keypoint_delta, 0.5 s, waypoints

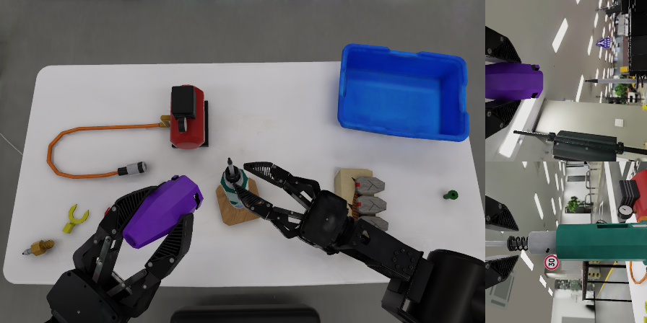R -1 519 116, -88 0 48, -48 1 -88, 31. L -86 366 50, 61 -26 75, -77 0 63, 44. Camera 849, -1 96 27, 100 1 0

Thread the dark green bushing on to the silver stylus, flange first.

R592445436530558523513571511 L500500500509500493492500507
